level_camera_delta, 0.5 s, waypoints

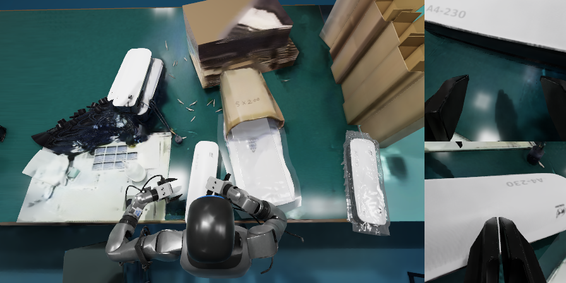R -22 895 229, -67 57 48, 38 -29 88, 2. L -166 949 214, 76 52 40, 33 22 -92, 65. Camera 1007, -1 91 42, 100 1 0

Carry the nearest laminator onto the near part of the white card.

R548505499501536502501 L511487522497533499499
